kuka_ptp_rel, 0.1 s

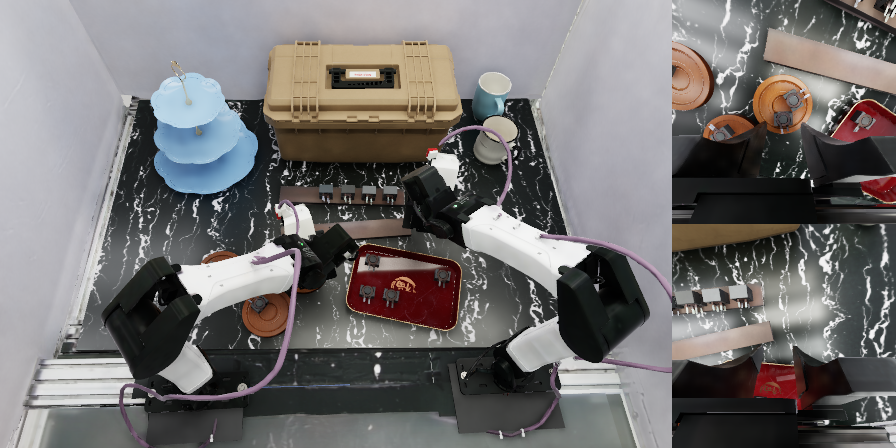R joints 33 85 54 -26 26 34, 322 -170 95, 66 -12 -74, -17 -98 0, 47. L joints -54 90 54 -39 -33 -65, 227 93 58, 58 13 -80, 26 -97 3, 54. Camera -164 50 946, 49 -3 -87, -5 -100 0

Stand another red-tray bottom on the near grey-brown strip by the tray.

R: PTP_REL {A1 0.63, A2 -2.76, A3 -2.47, A4 -1.16, A5 0.31, A6 1.21}
R: GRIP(46.5)
L: GRIP(55.0)
